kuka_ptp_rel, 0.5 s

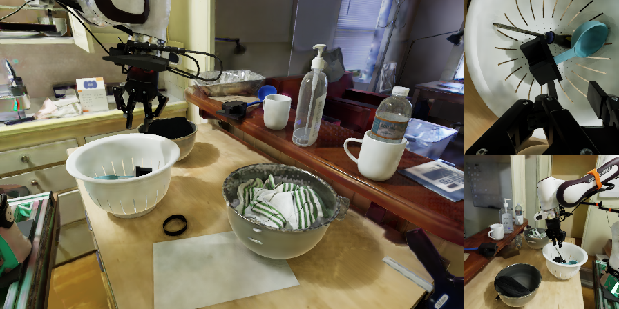R joints 15 -20 2 -142 -3 107 -45, 344 88 215, -23 -13 -96, -87 46 15, 39. Camera 282 -594 469, 40 80 -45, 90 -43 4

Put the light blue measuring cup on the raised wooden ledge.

PTP_REL {A1 0.90, A2 1.02, A3 -0.63, A4 -3.70, A5 -4.37, A6 3.83, A7 -10.03}
GRIP(34.0)
